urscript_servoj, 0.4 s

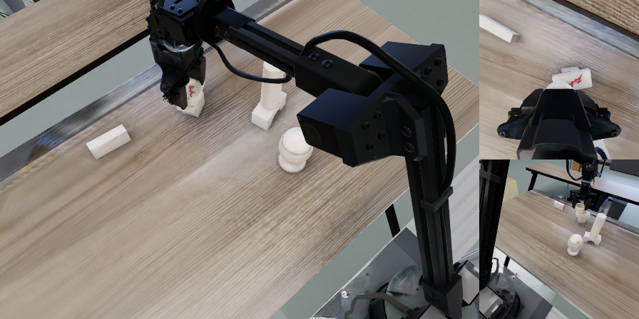R joints 1 32 -17 1 74 -23, 417 13 86, 1 1 -100, 39 -92 0, 42. Camera 95 192 554, 35 -30 -89, -66 -75 0
servoj([0.0159, 0.5603, -0.2937, 0.0219, 1.2910, -0.3994])
rq_move(66)

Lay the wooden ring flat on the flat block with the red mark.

servoj([-0.0204, 0.6509, -0.4082, 0.0254, 1.3229, -0.4350])
rq_move(255)
